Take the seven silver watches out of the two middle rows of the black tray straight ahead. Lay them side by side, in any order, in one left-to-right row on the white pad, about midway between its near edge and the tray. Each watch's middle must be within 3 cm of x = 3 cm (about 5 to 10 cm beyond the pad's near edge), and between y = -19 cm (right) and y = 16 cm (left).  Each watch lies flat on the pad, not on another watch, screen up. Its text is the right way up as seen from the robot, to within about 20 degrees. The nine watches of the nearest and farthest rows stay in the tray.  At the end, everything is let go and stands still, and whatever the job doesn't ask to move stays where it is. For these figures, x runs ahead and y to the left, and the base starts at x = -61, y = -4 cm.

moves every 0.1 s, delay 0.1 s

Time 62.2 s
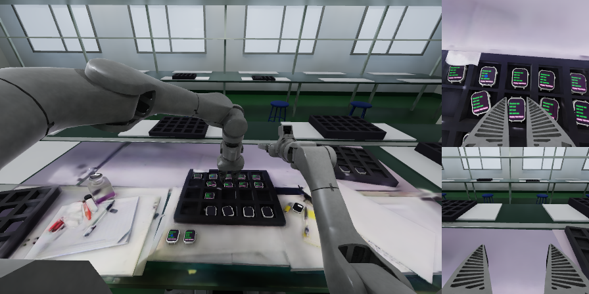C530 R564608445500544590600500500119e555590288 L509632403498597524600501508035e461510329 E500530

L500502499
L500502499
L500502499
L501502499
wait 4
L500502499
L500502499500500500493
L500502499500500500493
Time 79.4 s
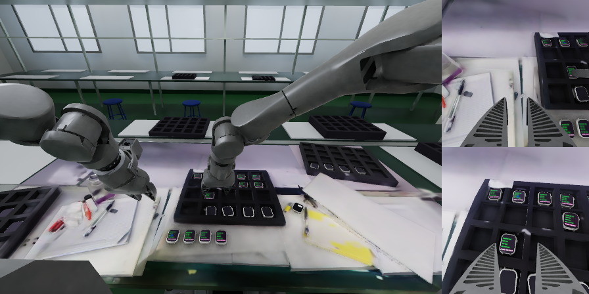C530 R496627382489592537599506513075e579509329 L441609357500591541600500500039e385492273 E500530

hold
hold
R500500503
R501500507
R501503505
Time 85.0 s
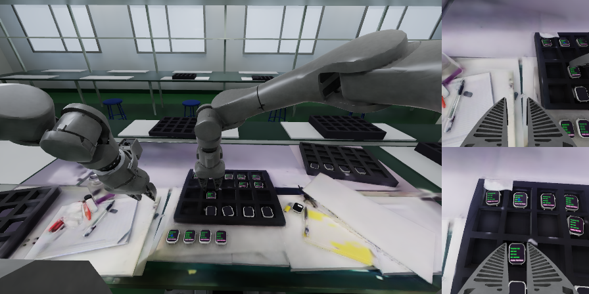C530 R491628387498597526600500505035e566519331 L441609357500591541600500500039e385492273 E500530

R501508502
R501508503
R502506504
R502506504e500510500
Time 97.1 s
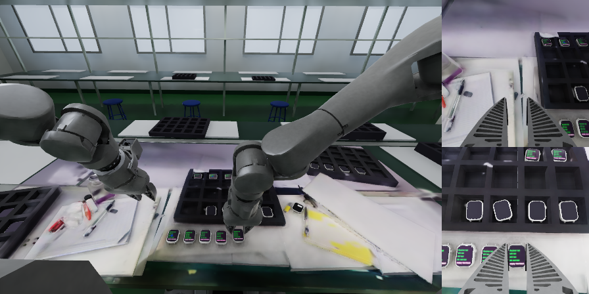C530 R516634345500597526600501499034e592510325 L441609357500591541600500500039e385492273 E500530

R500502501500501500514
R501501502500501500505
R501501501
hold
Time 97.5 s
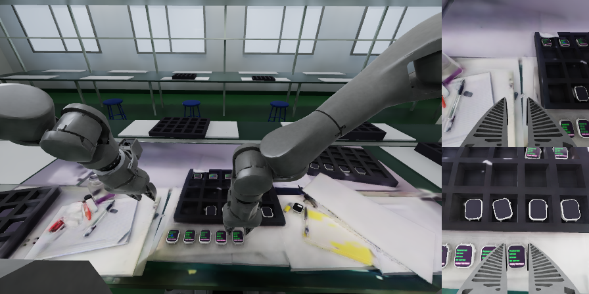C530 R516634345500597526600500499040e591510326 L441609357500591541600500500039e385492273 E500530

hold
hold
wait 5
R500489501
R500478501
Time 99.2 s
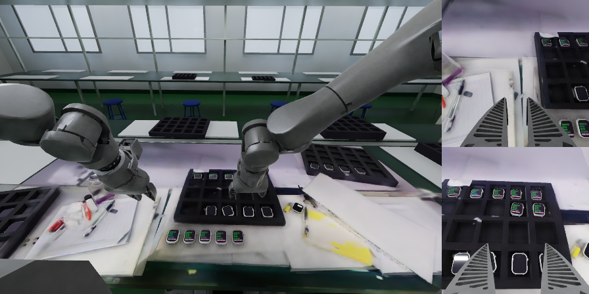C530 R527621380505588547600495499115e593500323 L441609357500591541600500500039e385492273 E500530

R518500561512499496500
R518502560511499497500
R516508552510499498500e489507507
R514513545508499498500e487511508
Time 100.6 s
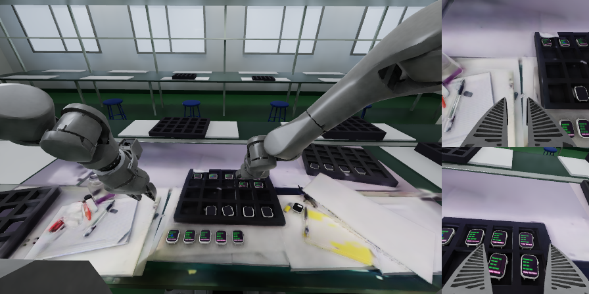C530 R536627410509577564599490499118e588507326 L441609357500591541600500500039e385492273 E500530

hold
R504501501
R508502500
R510502500
R506504500
R502506501e495498502
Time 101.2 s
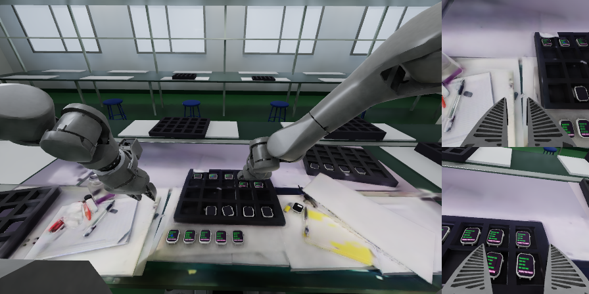C530 R539628410509576564599489499118e589507326 L441609357500591541600500500039e385492273 E500530

R501505500e493496502
R499504500
R499504502
R501506501
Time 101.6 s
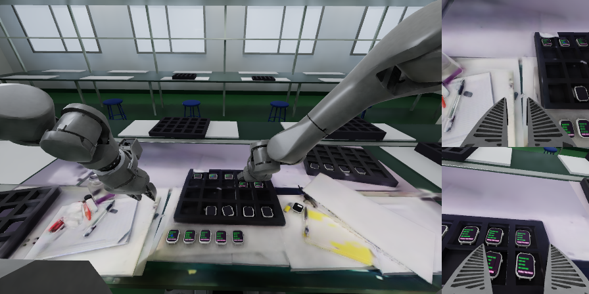C530 R538630410509576564599489499118e587507326 L441609357500591541600500500039e385492273 E500530

R501506499
R500505499
R501503499
R501502500e495495501
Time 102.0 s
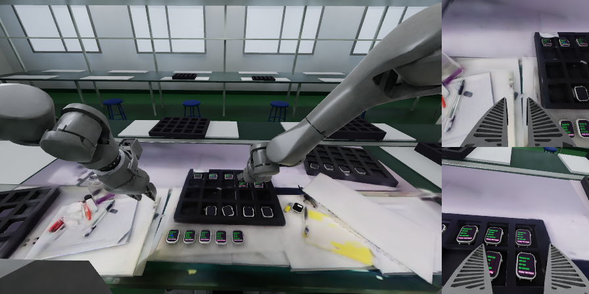C530 R539632410509576564599489499118e587507327 L441609357500591541600500500039e385492273 E500530

R502501500e495494501
R503500499
R504500499
R505500499
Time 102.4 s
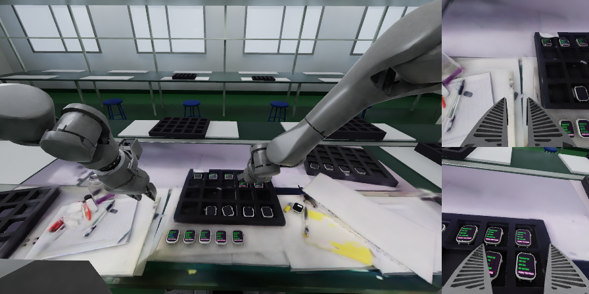C530 R539632410508576564599490499119e586506327 L441609357500591541600500500039e385492273 E500530

R504500499
R503500499
R502500499
R502500499
R502501499
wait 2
R502501500
hold
R500500500
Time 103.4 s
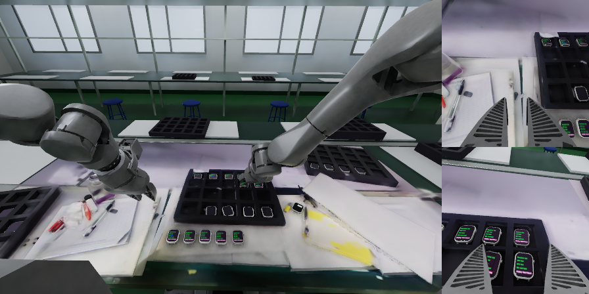C530 R540632410509576564599490499119e586506327 L441609357500591541600500500039e385492273 E500530

R498499500
R498493500
R498487500
R491488499495504502460
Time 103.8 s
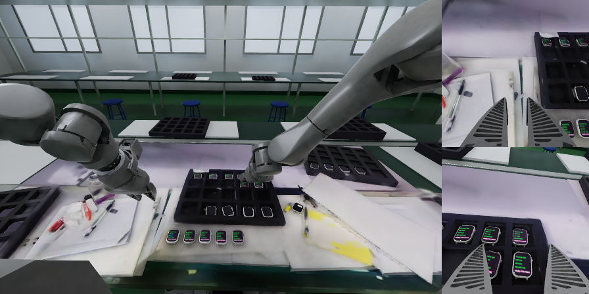C530 R541630409509577564599489499119e586505327 L441609357500591541600500500039e385492273 E500530

R483493499491507505460
R476497499487511506460
R473501496483514507461
R475503496485511506469e493530507
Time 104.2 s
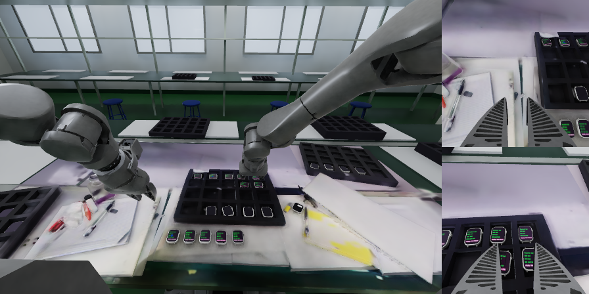C530 R533629407512588546599496484043e584506327 L441609357500591541600500500039e385492273 E500530

R481504497489507505493e497533505
R496508497493504502500
R498505498497502501500
R497501500
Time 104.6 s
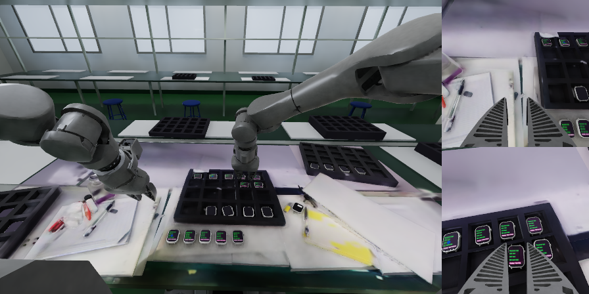C530 R529630407511592536597497477035e582513329 L441609357500591541600500500039e385492273 E500530

R496500500
R496500501
R496500500
R498500500
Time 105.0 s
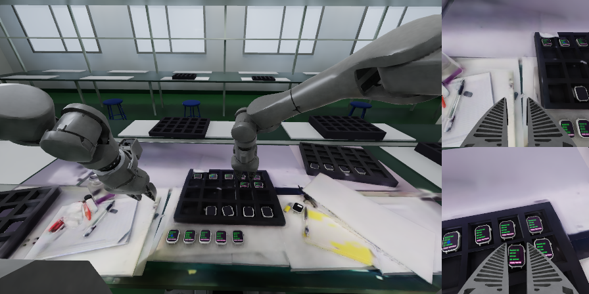C530 R529630406511593536597497477035e582513329 L441609357500591541600500500039e385492273 E500530

hold
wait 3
R500500497500498500500
R500501493
R500499496
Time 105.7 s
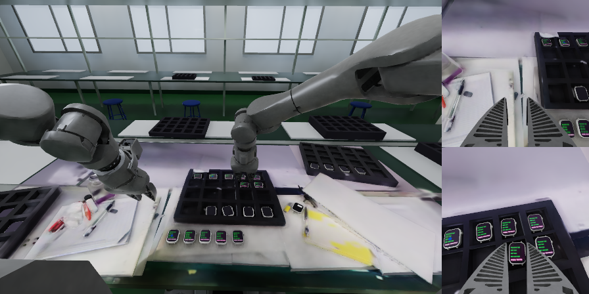C530 R527630404510593536598498479035e582514329 L441609357500591541600500500039e385492273 E500530

R502502501e508509499
R503505503e507513499
R504508500
R503507501
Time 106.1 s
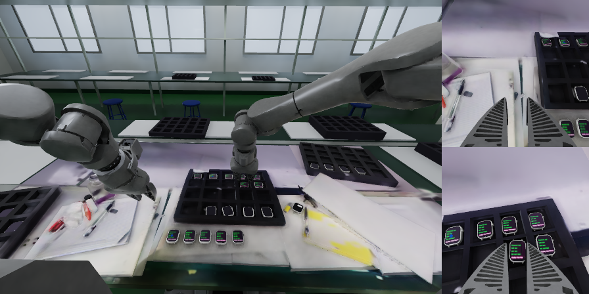C530 R528631404510593536598498479035e584516328 L441609357500591541600500500039e385492273 E500530

R501506502
R500505501
R500504502
R500503502
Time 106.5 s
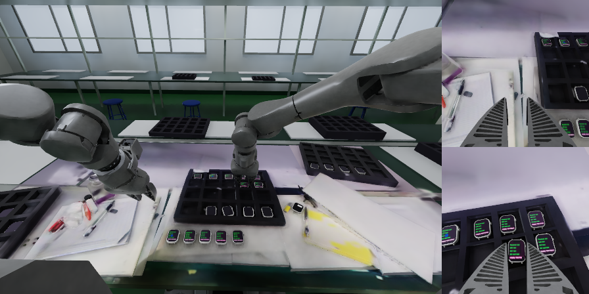C530 R528633404510593536598497479035e584518328 L441609357500591541600500500039e385492273 E500530

R500503501e504505500
R500502501e504505500
R500502500
hold
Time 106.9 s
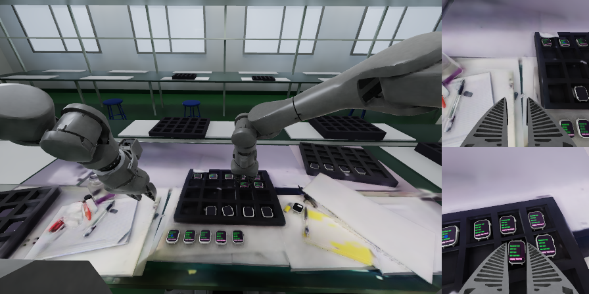C530 R528633404510592537598497479035e584519328 L441609357500591541600500500039e385492273 E500530

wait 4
R500502500
R500503500
R500503500
R500503500
R500503500
R500503500
R500503500
R500503500
R500502500
R500502500
R500503500500499500494
R500503500500499500494
R500503500500499500495
R500503499500499501506
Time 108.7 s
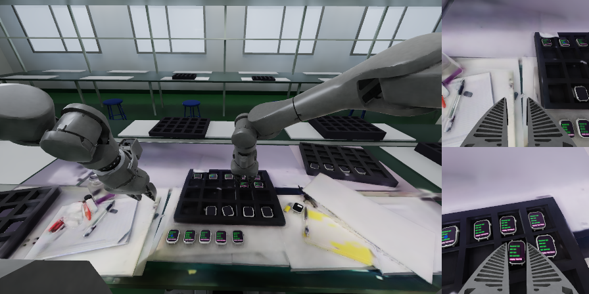C530 R528633405510592537598497479033e584519328 L441609357500591541600500500039e385492273 E500530

R500503499
R500503499
R500502499
R500502499
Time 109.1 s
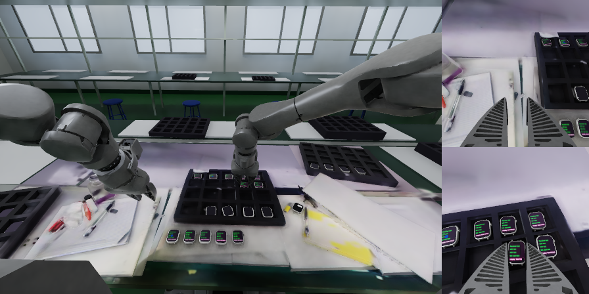C530 R528633405510592537598498479033e585519328 L441609357500591541600500500039e385492273 E500530

R500503499
R500503499
R498501500500496500500
R497500501500492501500
R498500500499497500500
R500501499499505500500
R500501499500505499514
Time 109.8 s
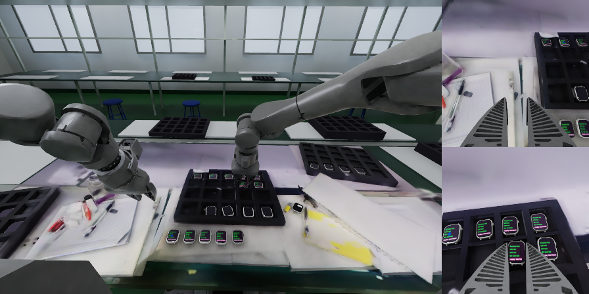C530 R528633405509592537598498481031e585518328 L441609357500591541600500500039e385492273 E500530

R500502500500502500505
R499502500
R498502500
R498502499
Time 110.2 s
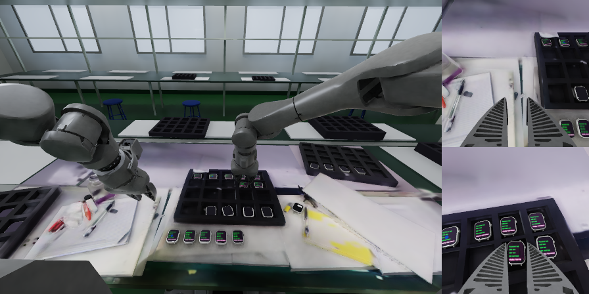C530 R528633405510592537598498480036e584519328 L441609357500591541600500500039e385492273 E500530

R498501499
R498501499
R498501499
R498501499
R498501499
R498501499
R498501499
R499501499
R499501502
R499501505500498500500
R499501506500497500500
R500502504
R500503502
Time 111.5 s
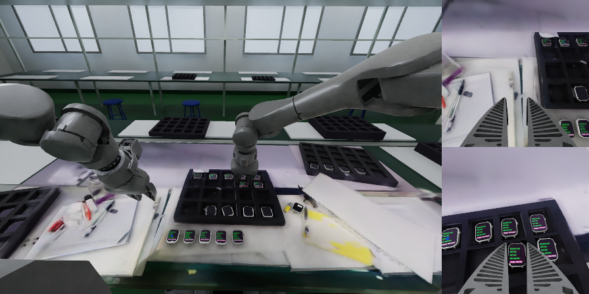C530 R528633407509592537598498481035e584519328 L441609357500591541600500500039e385492273 E500530

R501503501
R501504500
R501504500
R500503500
R500503500
R500503499
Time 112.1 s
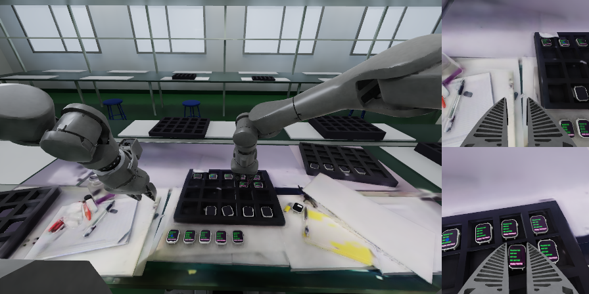C530 R528633407509592538598498481034e584519328 L441609357500591541600500500039e385492273 E500530

R501503499
R501503499
R500503499
R500503499
R500502498
R500501496
R500502497
R501503497
R501503498
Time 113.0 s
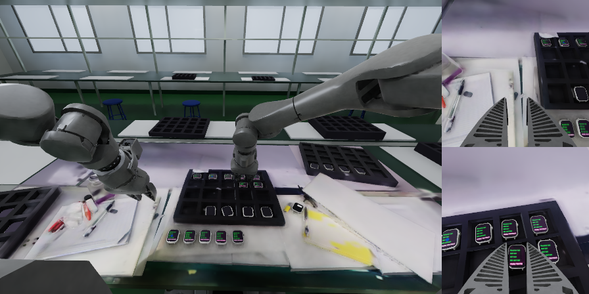C530 R527633407509592538598499481034e584519328 L441609357500591541600500500039e385492273 E500530

R501503498
R501503498
R501503498
R501503498
R501502498
R501502498
R501502498
R501503498
R501504499
R501503499499499500494
R501503499499499500494
R501503498499500500495
R501503498500500500506
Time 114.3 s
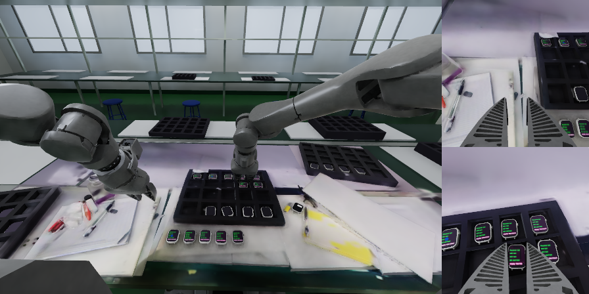C530 R528634407508592538598499482034e584519328 L441609357500591541600500500039e385492273 E500530

R501503498
R500503498
R501503498
R501503498
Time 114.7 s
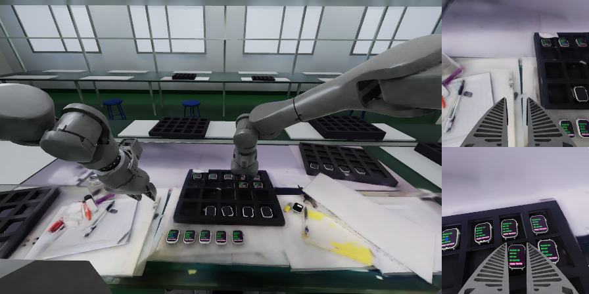C530 R528634407508592538598499482034e584519328 L441609357500591541600500500039e385492273 E500530

R501503498
R501503498
R501503498
R500503498
R500503498
R500501499
R500499500
R500495500
R500490500
R500484501
R501479502
R501485502
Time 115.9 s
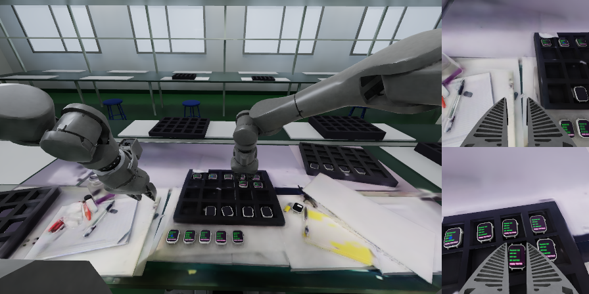C530 R527630406508592537598499482034e585517328 L441609357500591541600500500039e385492273 E500530

R502492503
R501496502
R501497502
R501497502
R501497502
R501498502
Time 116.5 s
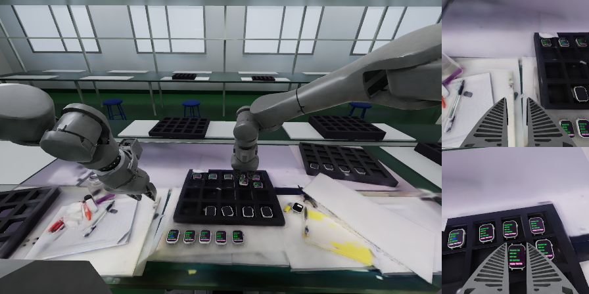C530 R527628406508592537598499482034e585516328 L441609357500591541600500500039e385492273 E500530

R501499501
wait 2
R500488500
R500476500
R500475483501498500500
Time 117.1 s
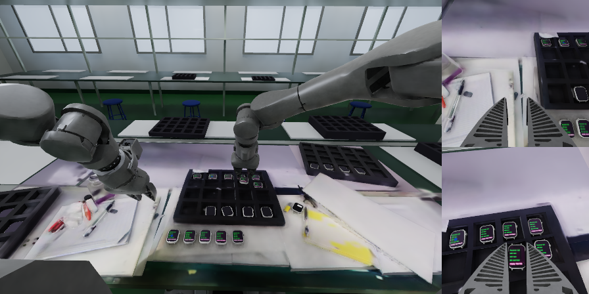C530 R527623406508592537598498482034e587513327 L441609357500591541600500500039e385492273 E500530

R501481464502497500500
R503490449503496500500
R505497444504496500500
R504500440504495500500
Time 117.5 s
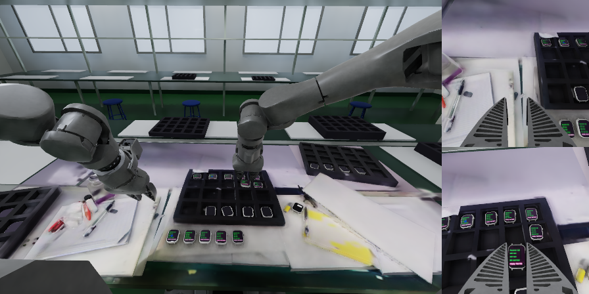C530 R527619387506591540599499488034e595507323 L441609357500591541600500500039e385492273 E500530

R503500440505495501500
R502500439504496501500
R502501438504496501500e501484496
R502506440504495501500e490485503
